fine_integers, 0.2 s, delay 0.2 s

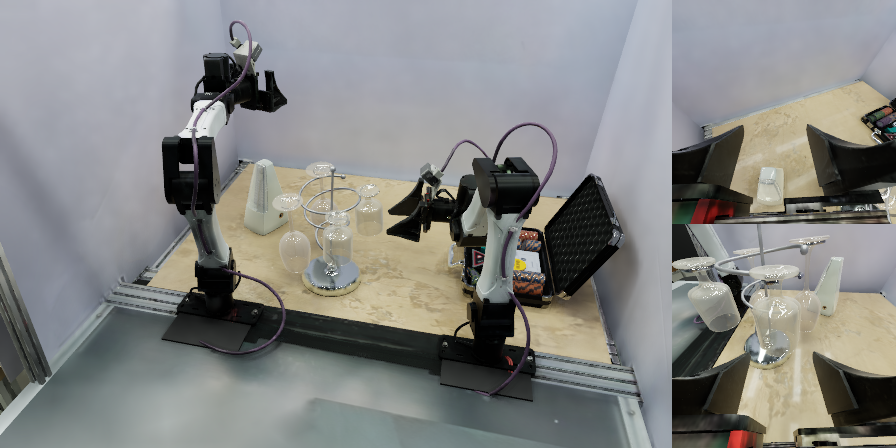R 250 -60 162, -12 99 2, 99 12 -1, 88. L 409 299 390, 92 -38 -7, -37 -93 4, 88. Camera -829 -173 859, 81 19 -55, 23 -97 0
24964,-5952,16159,-11093,-12401,-11229,8780,40887,29944,38990,20809,-3687,19212,8780

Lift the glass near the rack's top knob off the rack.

24746,-3320,17755,-11746,-11830,-12342,8780,40887,29944,39001,20807,-3689,19215,8780
